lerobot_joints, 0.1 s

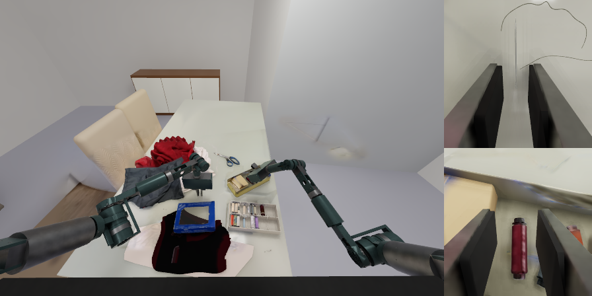R joints -65 79 73 -76 35 63 -30, 680 -176 76, 47 40 -79, 66 -76 1, 24. L joints -129 -102 146 -49 -26 83 -47, 590 122 14, -1 0 -100, -3 -100 0, 15. Torso joints 196. Base. Camera 104 0 780, 76 -1 -66, 0 -100 0
{"right_j1.pos": -65.1, "right_j2.pos": 79.2, "right_j3.pos": 72.5, "right_j4.pos": -75.8, "right_j5.pos": 34.8, "right_j6.pos": 63.1, "right_j7.pos": -30.4, "right_grip.pos": 30, "left_j1.pos": -128.9, "left_j2.pos": -101.8, "left_j3.pos": 145.6, "left_j4.pos": -49.3, "left_j5.pos": -25.9, "left_j6.pos": 83.0, "left_j7.pos": -47.0, "left_grip.pos": 18, "t1.pos": 196.0, "forward.pos": 0.0, "left.pos": 0.0, "turn_left.pos": 0.0}

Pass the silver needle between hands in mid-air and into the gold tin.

{"right_j1.pos": -65.1, "right_j2.pos": 79.2, "right_j3.pos": 72.5, "right_j4.pos": -75.8, "right_j5.pos": 34.8, "right_j6.pos": 63.1, "right_j7.pos": -30.4, "right_grip.pos": 29, "left_j1.pos": -128.9, "left_j2.pos": -101.8, "left_j3.pos": 145.6, "left_j4.pos": -48.9, "left_j5.pos": -25.9, "left_j6.pos": 82.7, "left_j7.pos": -47.0, "left_grip.pos": 18, "t1.pos": 196.0, "forward.pos": -0.1, "left.pos": 0.1, "turn_left.pos": 0.0}
